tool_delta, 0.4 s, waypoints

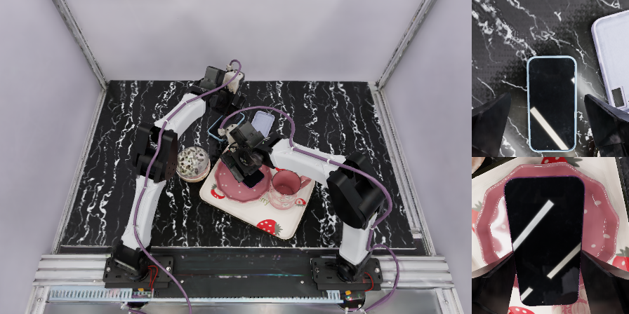R 25 884 468, -32 88 36, 75 0 67, 72. L -28 887 724, 43 72 55, 79 -1 -61, 87. Camera 959, 0 86 50, 100 0 0

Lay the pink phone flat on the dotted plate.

R489500512499499499459 L487505518499500500501
